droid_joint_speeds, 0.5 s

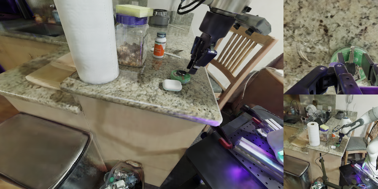R joints 26 -23 8 -156 9 141 -31, 340 233 43, 8 10 -99, -83 56 -1, 31. Camera 102 574 238, 64 -38 -66, -47 -88 6

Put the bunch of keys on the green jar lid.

[-0.01, -0.18, -0.02, 0.19, -0.02, -0.36, 0.02, 0.42]
